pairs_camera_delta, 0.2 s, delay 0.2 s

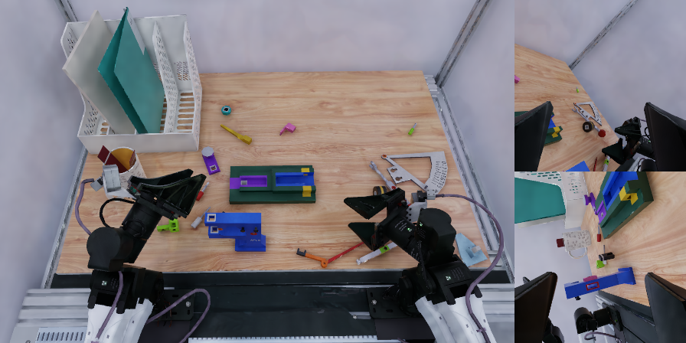R 227 97 868, -53 -49 69, 25 69 68, 83. L -133 8 727, 49 -86 14, 43 10 -90, 83. Camera 920, -1 -53 -85

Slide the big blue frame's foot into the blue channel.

L: position x=+2 y=+12 z=+18 rotation rx=-3.7 ry=-10.1 rz=+6.1 grip=-40
